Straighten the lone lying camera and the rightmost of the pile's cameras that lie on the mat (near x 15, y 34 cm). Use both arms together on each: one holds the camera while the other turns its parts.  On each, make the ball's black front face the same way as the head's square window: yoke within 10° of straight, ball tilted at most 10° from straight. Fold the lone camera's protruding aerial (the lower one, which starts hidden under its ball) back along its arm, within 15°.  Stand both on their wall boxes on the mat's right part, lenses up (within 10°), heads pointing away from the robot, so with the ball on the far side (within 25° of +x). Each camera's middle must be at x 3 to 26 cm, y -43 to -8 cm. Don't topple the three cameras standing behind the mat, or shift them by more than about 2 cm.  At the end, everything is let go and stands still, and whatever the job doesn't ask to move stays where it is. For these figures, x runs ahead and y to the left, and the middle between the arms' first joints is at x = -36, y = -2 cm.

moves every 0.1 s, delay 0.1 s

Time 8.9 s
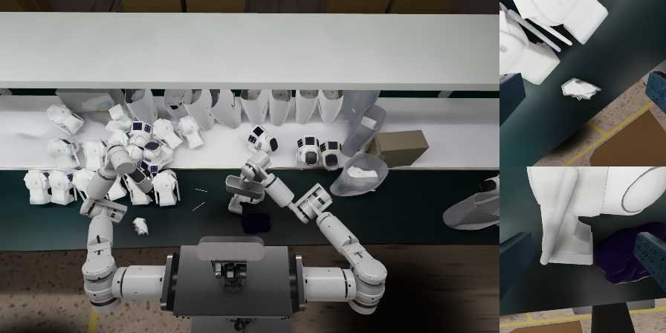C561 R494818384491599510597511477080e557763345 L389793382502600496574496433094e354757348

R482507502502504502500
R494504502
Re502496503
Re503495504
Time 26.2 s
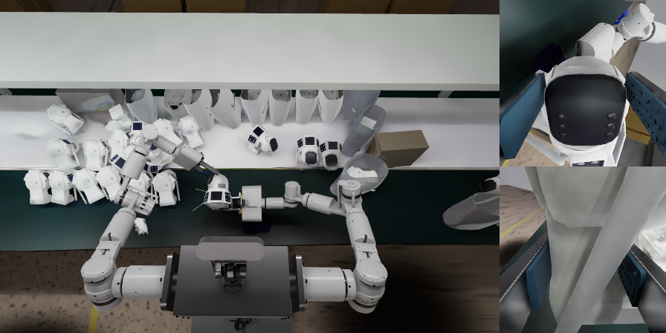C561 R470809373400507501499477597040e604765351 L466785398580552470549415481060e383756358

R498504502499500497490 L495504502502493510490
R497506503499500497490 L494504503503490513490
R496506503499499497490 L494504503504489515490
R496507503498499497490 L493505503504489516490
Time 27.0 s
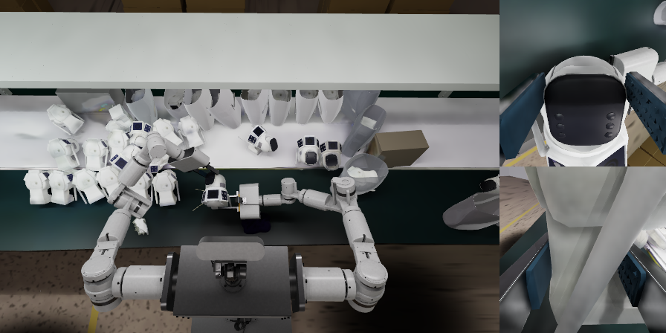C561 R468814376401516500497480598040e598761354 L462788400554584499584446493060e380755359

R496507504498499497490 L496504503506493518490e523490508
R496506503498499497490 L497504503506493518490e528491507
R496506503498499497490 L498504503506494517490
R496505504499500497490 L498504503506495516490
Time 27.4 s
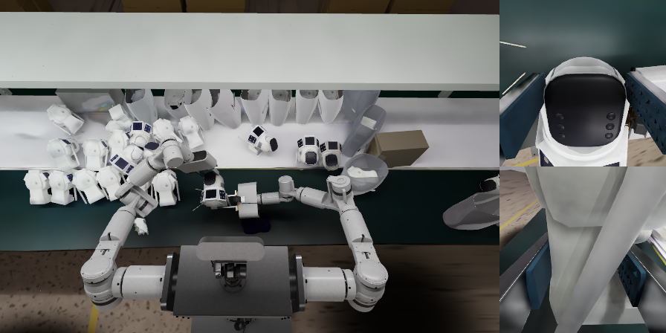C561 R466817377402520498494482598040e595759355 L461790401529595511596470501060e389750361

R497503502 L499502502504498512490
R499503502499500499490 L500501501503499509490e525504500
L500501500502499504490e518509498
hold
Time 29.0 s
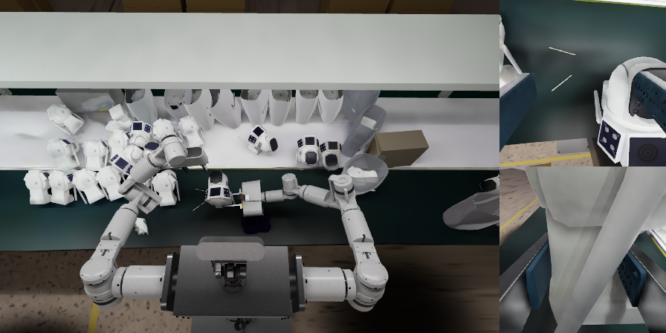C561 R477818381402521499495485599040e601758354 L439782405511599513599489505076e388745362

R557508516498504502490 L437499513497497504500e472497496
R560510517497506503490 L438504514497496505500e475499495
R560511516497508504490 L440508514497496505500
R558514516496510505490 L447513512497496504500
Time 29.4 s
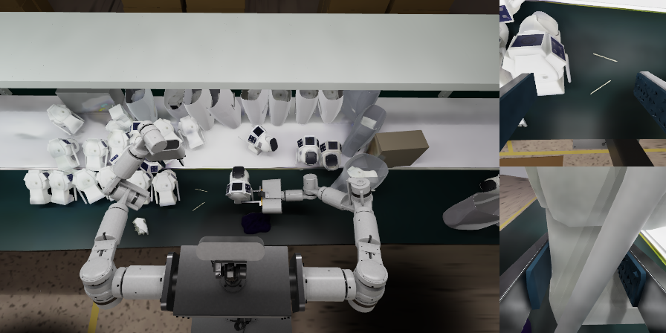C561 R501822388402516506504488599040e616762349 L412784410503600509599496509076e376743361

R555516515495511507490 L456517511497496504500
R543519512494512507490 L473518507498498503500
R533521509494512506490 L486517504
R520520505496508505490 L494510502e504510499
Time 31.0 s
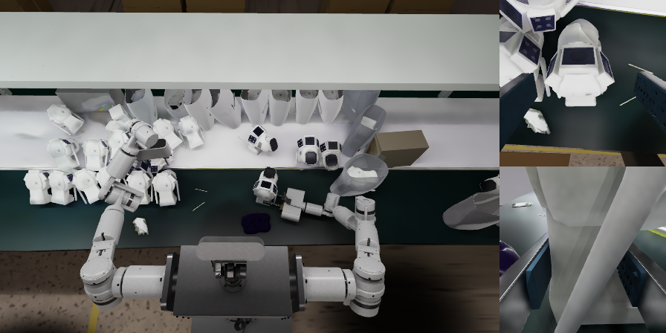C561 R523839393404505527527500596040e619779337 L399792414499600507599500513076e372747359

hold
R500500500500500500540 L498506498
R500501500500500500540 L496512497
R500501500500500499540 L495523498
R500500501500500500534 L496530500499500499500
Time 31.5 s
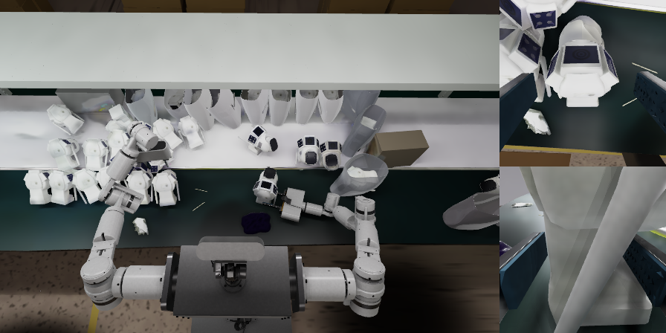C561 R523839393404505527527500596066e619779337 L398796414499600506599500513076e371750358

R500501500500500500521 L498531500
R500503499500500500508 L499529501
R500503500 L499524501
R500503500 L499520501
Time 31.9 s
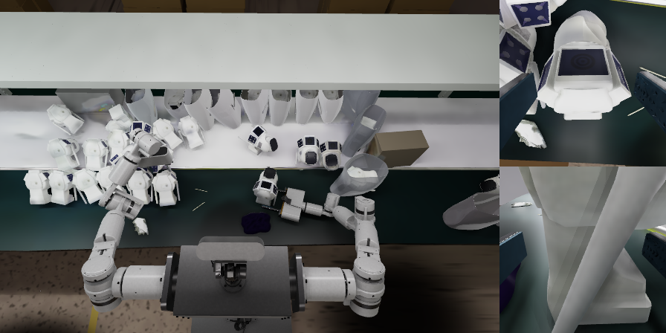C561 R523840394404505527527500596094e619780336 L397809414500600506599499513076e370757355

R505501499 L500515501
R509500498499500499500 L500512500
R519501495499501497500 L500506500500500500463
R528501493499501496500 L500502500500500500463
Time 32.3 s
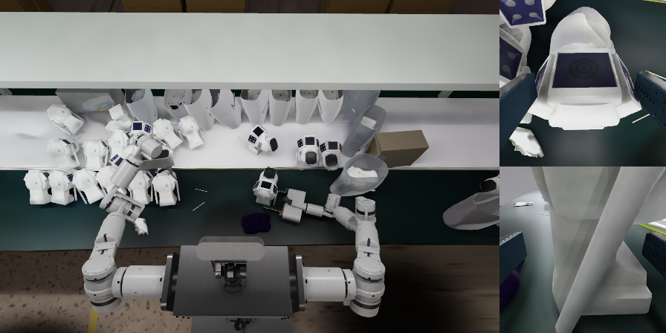C561 R526840392404506527527501596094e621779335 L397813415500600506599499513071e370760354

R536501492500504498500 L499501500500500500473
R538500492500507499500 L500500500500500500474
R530502493499506499500 L500500499500500500474
R522501496500504500500
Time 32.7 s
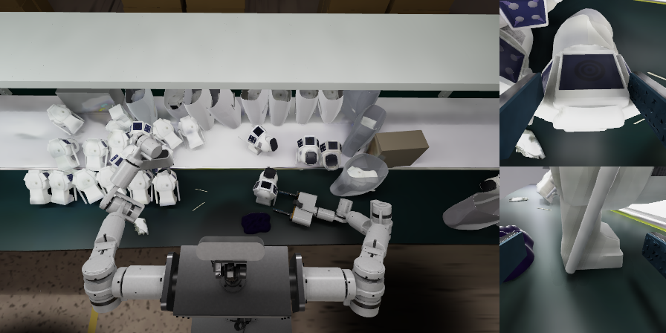C561 R540840389406509533533500594094e634776331 L397813415500600506599499513065e369760354

R511500497
R503501499
hold
hold
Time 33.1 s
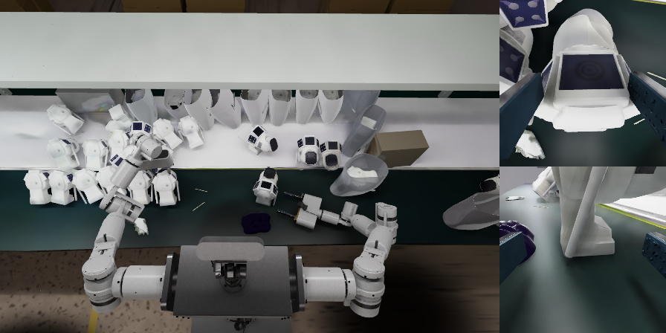C561 R544840388407509535536500593094e637775328 L397813415500600507599499513065e369760354

hold
hold
L500500500500500500514
L501500500500500500508
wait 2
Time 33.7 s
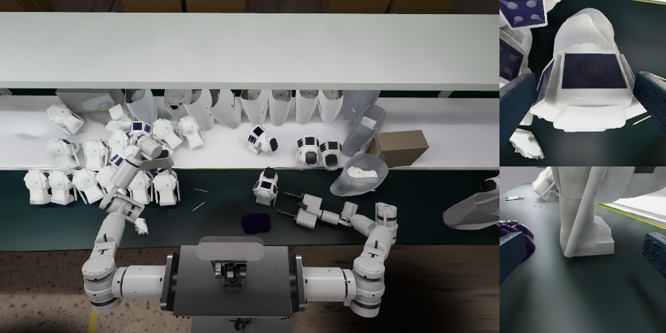C561 R544840388407509535536500593094e637775328 L397813415500600507599499513074e370760354

hold
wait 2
L502499500
L504497501
L503497501500500500465
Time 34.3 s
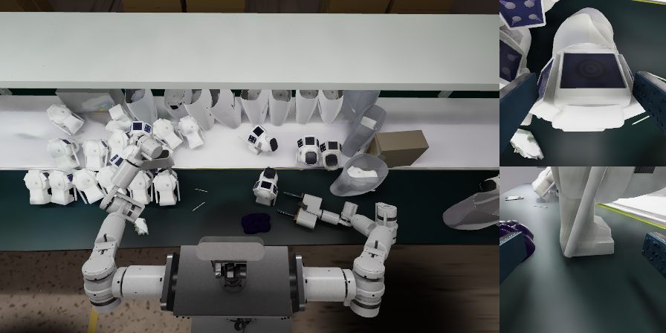C561 R544840388407509535536500593094e637775328 L398813415500600506599499513073e370760354

L501499500500500500465
L500500500500500500472
L500500500500500500472
L500500500500500500472
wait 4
L500500500500500500514
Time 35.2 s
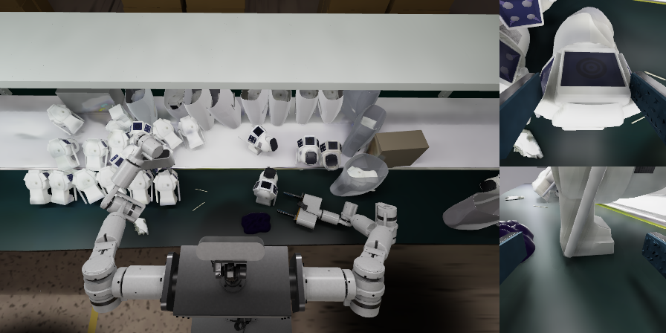C561 R544840388407509535536500593094e637775328 L398813415500600506599499513067e370760355

L501500500500500500506
hold
hold
hold
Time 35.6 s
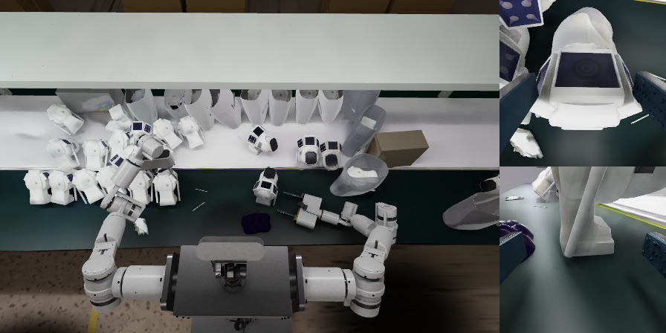C561 R544840388407509535536500593094e637775328 L398813415500600506599499513074e370760355

hold
hold
L500499502500500500507
L499498504500500500507
L499499503
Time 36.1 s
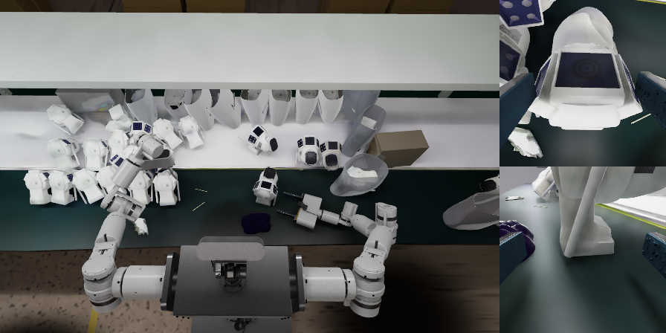C561 R544840388407509535536500593094e637775328 L398813415500600506599499513079e371759355

hold
hold
hold
L501500500500502500500
L502500500500505499500
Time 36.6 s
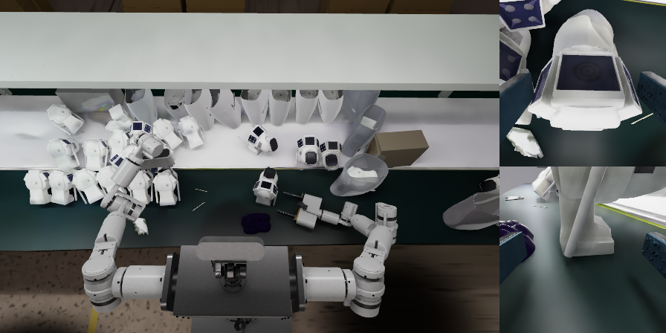C561 R544840388407509535536500593094e637775328 L398813415500600506599499513080e371759355

L501500500500503499460
L500500500500501500460
L500500500500500500469
L500500500500500500482
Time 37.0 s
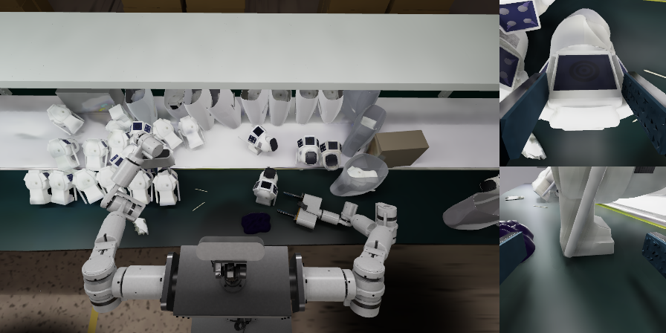C561 R544840388407509535536500593094e637775328 L398813415501600506600499509056e371759355

L500500500500500500484
L500500500500500500484
L500500500500500500484
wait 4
R502495493 L504493498
R503491485 L508487495
R504482476498500500500 L518478491501502500490
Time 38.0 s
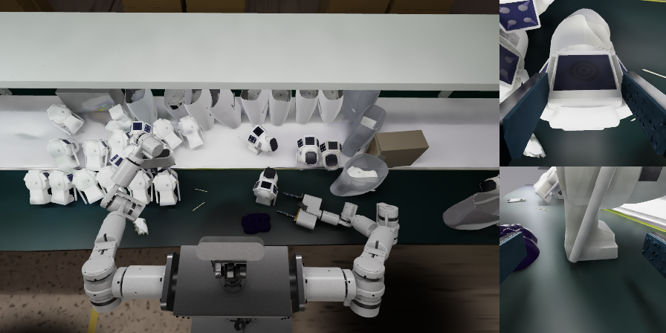C561 R544838385407508535535500594094e641773326 L400811414501600506600499509055e372758356

R502475468 L526472487502504500490
R494465466493498500492 L538470484505508499490
R486457465488497501492 L546469482506511498490
R475455472487497501491 L551472482506511498490
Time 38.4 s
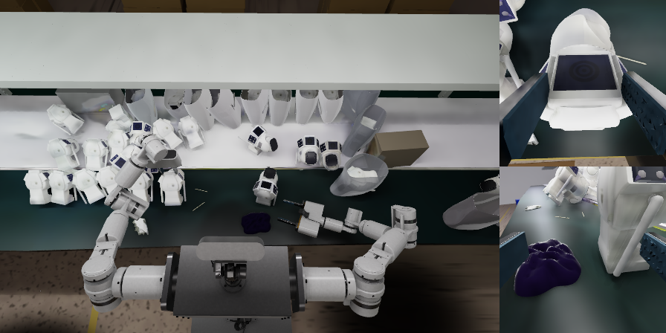C561 R540823370406510531532510594087e651763323 L415798408503599511600497499055e378757357

R466457478485496501494 L553475482507511499490
R455460487485495502493 L554478482506510499490
R449466493485495502495 L555480482505508499490
R444473499486496501495 L549484485503506499490
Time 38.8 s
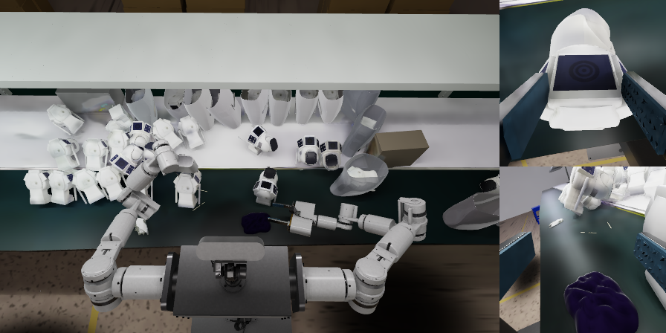C561 R523807364404515522526533591078e650753330 L438788400507598519599496485055e389755360

R440479504487496501500 L542487487502505499490e524486505
R438486508488496502500 L531491491502503500490e514486505
R438492510490497501500 L522494494
R438499512492497501500 L511496497
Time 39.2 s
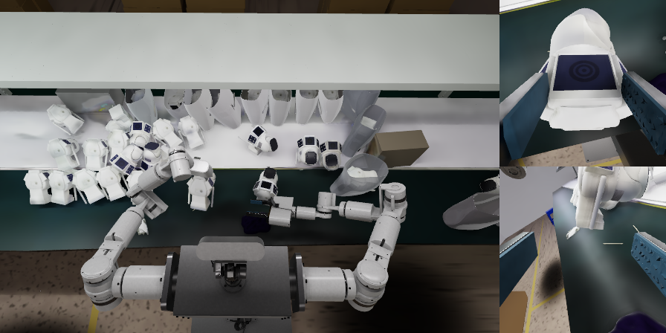C561 R500802366403516516522548585076e636751343 L450785395508597521598496480055e397752361

R439504514493497501500 L503498499
R446507513495498501500
R453508512497499501500
R466507508 Le494496501
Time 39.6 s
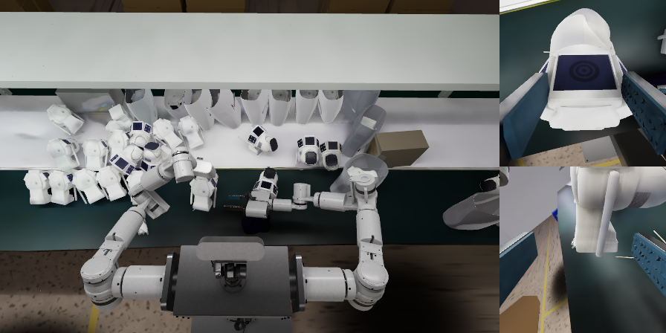C561 R474804375402516512519556580076e612753354 L453784395508597521598496479055e399751362

R477505505499499500500 Le494496501
R489503503
R497501500
hold
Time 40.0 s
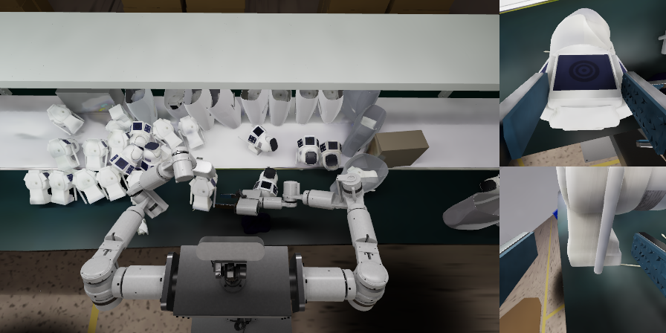C561 R468805375402516510518557580076e604755355 L452784395508597521598496480055e398750362

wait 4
R494501502
R487502504500500501500
R478503503
R472505503500500502500
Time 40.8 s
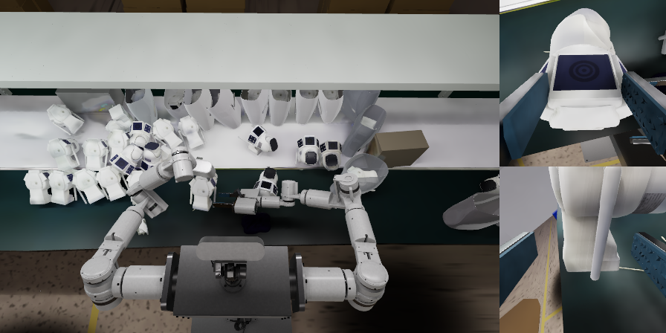C561 R464806377402516511518557580076e599756355 L452784395508597521598496480055e398750362

R472504502
R476503501
R482502501
R485501500
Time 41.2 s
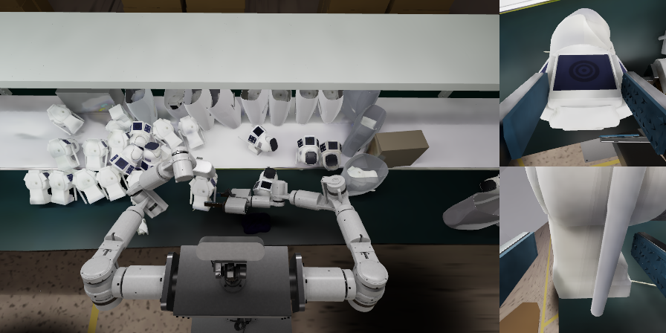C561 R455808378402514511517557580076e590758355 L452784395508597521598496480055e398750362

R488501500
R489501500
R494501500500500500460
R498500499500499500460
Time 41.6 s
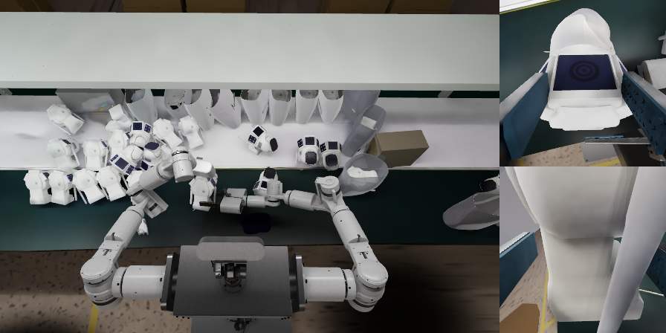C561 R449808378402514511517557580065e585759354 L452784395508597521598496480055e398750362

R500500500500500500460
R500501500500500500472
R500501500500500500483
R500500500500500500484
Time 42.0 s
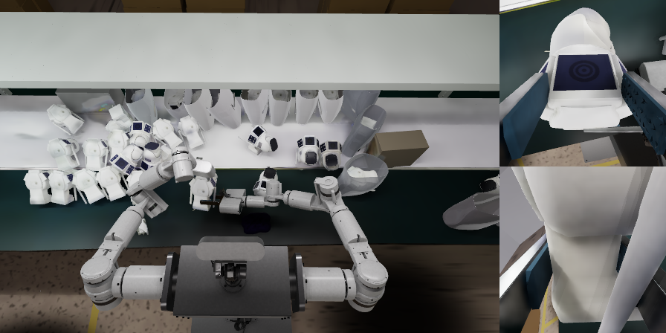C561 R449808378401514510516558580040e584759354 L452784395508597521598497481055e398750362

R500500500500500500484
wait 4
L500500500500500500521
L500500500500500500521
L500500500500500500514
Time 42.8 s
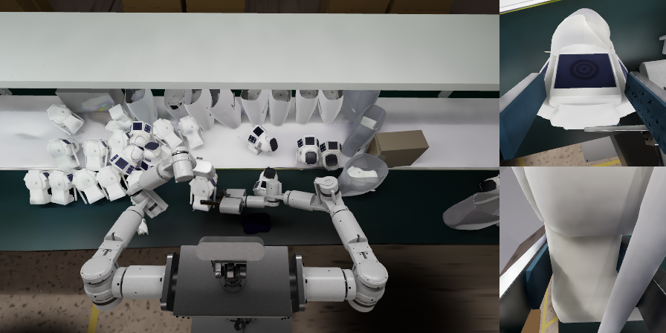C561 R450809378402514510517558580040e584759354 L452784395508597521598497480068e398750362

hold
hold
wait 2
L499497499
L499493498
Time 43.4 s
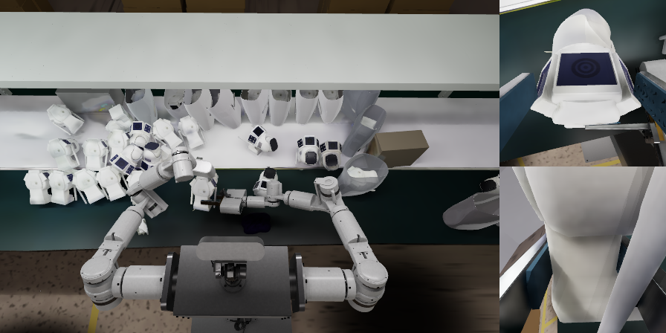C561 R450809378402515510517558580040e584759354 L452784395508597521598497480075e398749362

L498487497
L497483496
R500501501505499499490 L494480495498494499500
R501503502510498498490 L491479493495489498500
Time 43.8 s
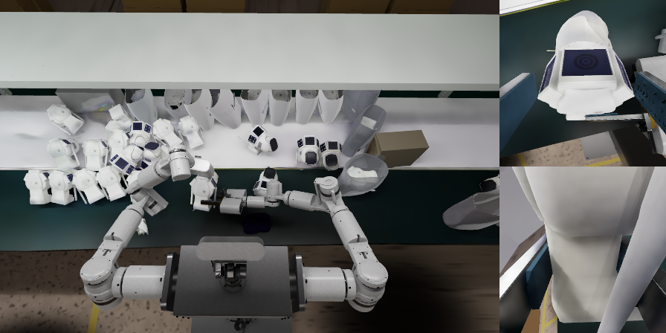C561 R450809378402515510517557581040e584759354 L451778394508597521598496481075e398746363

R501506503517496496490 L489484493493486498500e494481503
R500508504523494495490 L488489494492484498500e490482503
R500510505529493495490 L487494496491483498500
R501512505533492494490 L488498496491482498500
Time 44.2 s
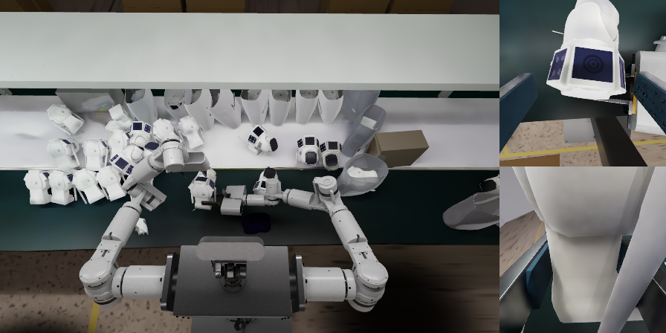C561 R450813380402518508512523597040e582758354 L446772391507599510599492507075e396740364

R501512505534492493490 L489502496491482498500
R500512506534492493490 L489505496491482498500e487497500
R500512507533492494490 L490508496491482498505e484499500
R501512506534492494490 L490509497491482498505
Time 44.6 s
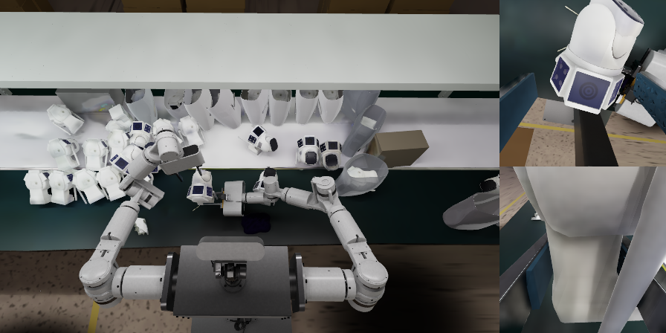C561 R451818383403525507499470596040e580759354 L441773389508600499593492536078e393740364

R501512506534492494490 L491512497491482498500
R501512507533492493490 L492515496492483498500
R501512506533493493490 L494516496493485498500
R501512507533493494490e502511496 L495517497493486498500e486509497
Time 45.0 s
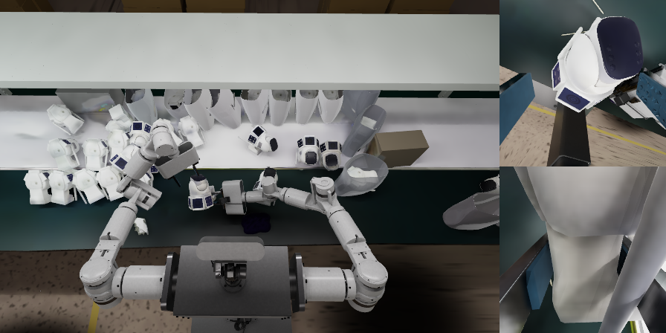C561 R451823385405530509485431571040e579760353 L438778388513599491582495557080e390743363

R501511506529493495490 L497517497494489498500e486507497
R501510505525494495490 L499517497495491499500
R501508503518496496490 L500514497497494500500
R500504503512498498490 L501510498498496500500
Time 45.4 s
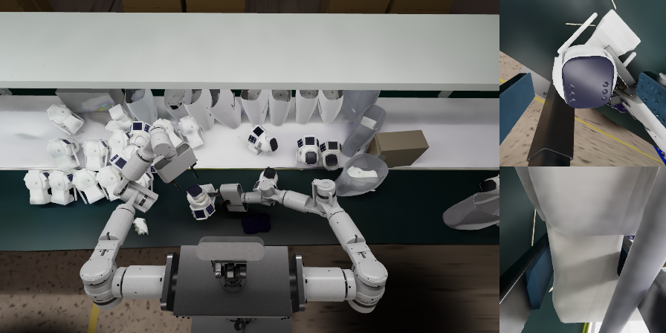C561 R452828388407534513472409532040e579763352 L437786386517597485572499570080e386747362

R500502501505499499490 L501505499
hold
hold
hold
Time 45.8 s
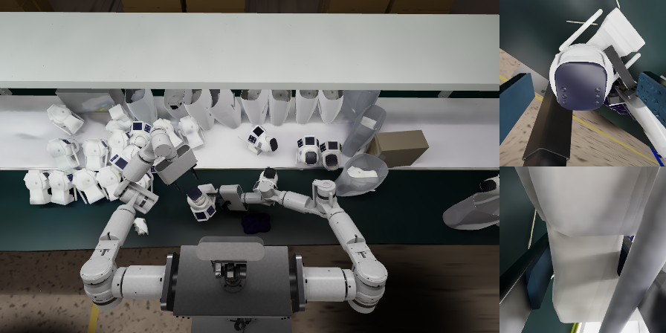C561 R452828388407534514471408527040e579764351 L437787386517597484570499571080e386749362

hold
hold
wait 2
L501508499
L502516497501501499500
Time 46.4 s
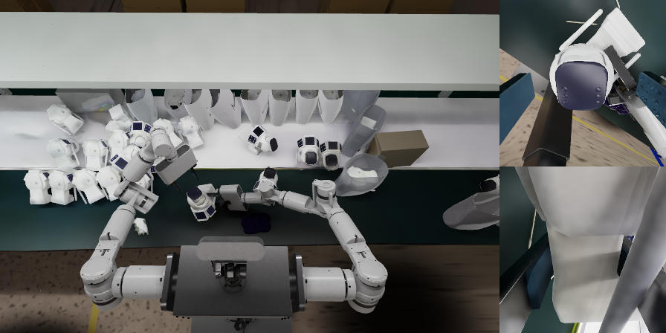C561 R452828388407534514471408528040e579764351 L438787386517597484570499571080e386749361

L502521496501502499492
L502522496501502500492
L502519496
L501516497
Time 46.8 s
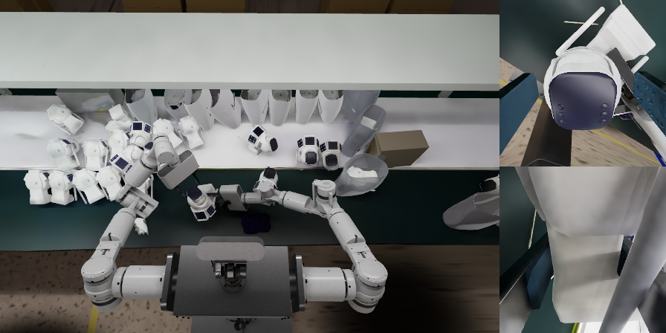C561 R452828388407534514471408528040e579764351 L439796385518597485571498570073e384756359

L501508499500500500478e495502499
L500502500500500500478e496498500
L500500500500500500488
L500500500500500500492
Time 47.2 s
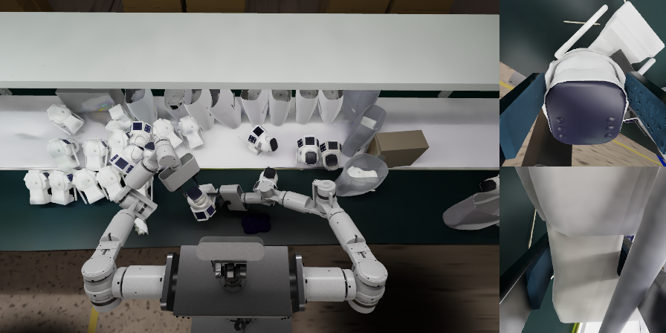C561 R452828388407534514471408528040e579764351 L439799384517597485572498570060e384757359

L500500500500500500492
L500500500500500500492
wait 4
R501501499497501500490 L502499502500503502490
R503501498493502500490 L504498504500507504490
R505501496486503500490 L508496509502513506490
R507502494481504499490 L511495512504517507490
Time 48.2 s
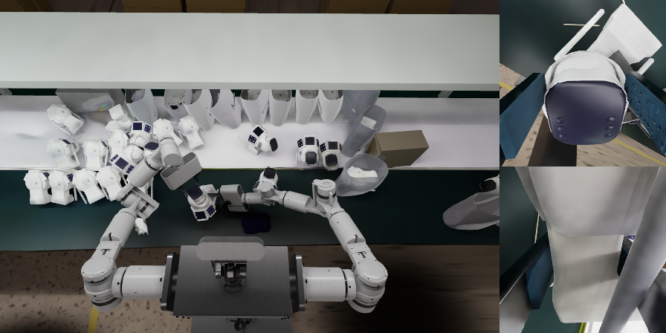C561 R453829387407535512472412539040e580762353 L441798386511598485579501562060e388753361

R509500492477506499490 L514494513506520506490
R509498491475507499490 L514494514507522504490
R508495491474506499490 L513495514508521500490
R508494491474506499490 L512495514508520497490e506503499
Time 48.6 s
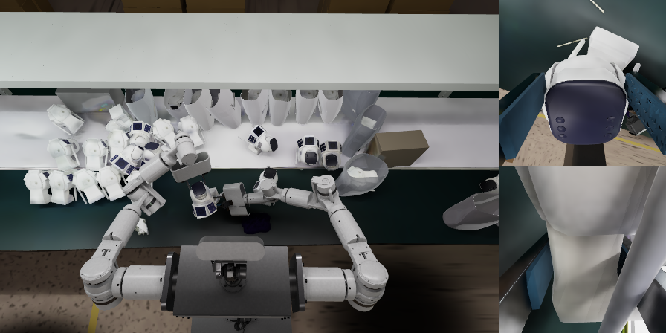C561 R456828383408539507475430567040e581756355 L445796391502600492593502538060e395747363

R508491492474507499490 L510495513509517493490e497512497
R507489493474507499490 L509495512509514489490
R506488494476506499490 L507496511508510487490
R506487495477505499490 L505497510507507487490
